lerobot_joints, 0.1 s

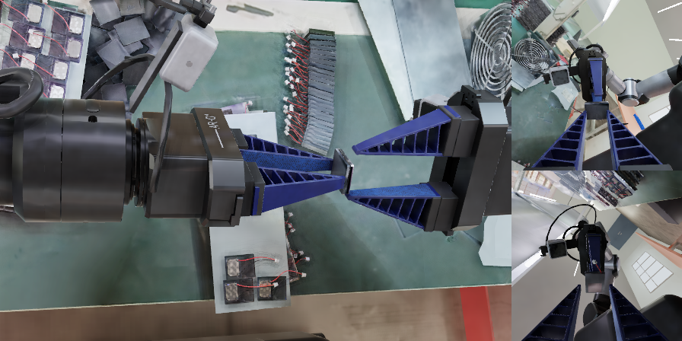R joints -1 -28 13 -102 -119 77 -41, 218 -5 223, 0 100 0, -82 0 -58, 39. L joints -11 58 -39 -107 149 52 150, 219 22 222, 0 -100 0, -58 0 82, 28. Camera 154 199 727, 13 -23 -97, -4 -97 22
{"right_j1.pos": -0.8, "right_j2.pos": -28.0, "right_j3.pos": 12.5, "right_j4.pos": -101.8, "right_j5.pos": -118.7, "right_j6.pos": 76.6, "right_j7.pos": -40.7, "right_grip.pos": 37, "left_j1.pos": -11.0, "left_j2.pos": 57.6, "left_j3.pos": -39.0, "left_j4.pos": -107.1, "left_j5.pos": 148.8, "left_j6.pos": 52.0, "left_j7.pos": 149.7, "left_grip.pos": 27}

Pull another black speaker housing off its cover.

{"right_j1.pos": -1.0, "right_j2.pos": -27.7, "right_j3.pos": 13.1, "right_j4.pos": -102.0, "right_j5.pos": -118.2, "right_j6.pos": 76.0, "right_j7.pos": -40.1, "right_grip.pos": 32, "left_j1.pos": -11.0, "left_j2.pos": 57.6, "left_j3.pos": -39.0, "left_j4.pos": -107.1, "left_j5.pos": 148.8, "left_j6.pos": 52.0, "left_j7.pos": 149.7, "left_grip.pos": 22}
